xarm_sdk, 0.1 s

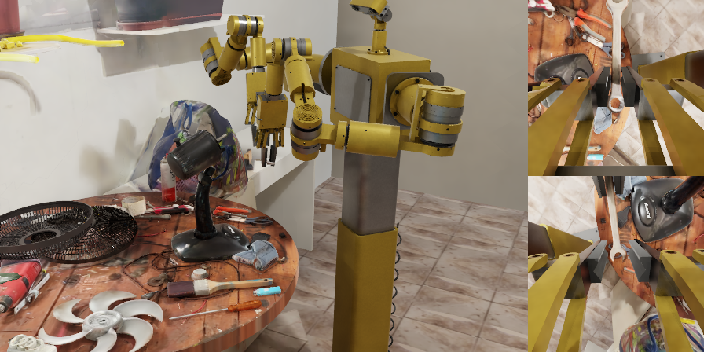R 296 -116 286, 6 28 -96, 98 -22 0, 28. L 308 -17 254, -3 -27 -96, -99 10 0, 14. Camera 932 1679 863, -32 -88 -34, -94 34 0
right.set_servo_cartesian([295.7, -116.0, 285.6, 180.0, -16.6, 77.4])
right.set_gripper_position(262)
left.set_servo_cartesian([307.9, -16.9, 253.7, 179.9, -15.5, -95.9])
left.set_gripper_position(132)

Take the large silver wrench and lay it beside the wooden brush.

right.set_servo_cartesian([337.0, -137.6, 276.4, 178.6, -19.1, 66.7])
right.set_gripper_position(390)
left.set_servo_cartesian([337.6, 34.6, 236.3, 180.5, -16.5, -86.1])
left.set_gripper_position(0)
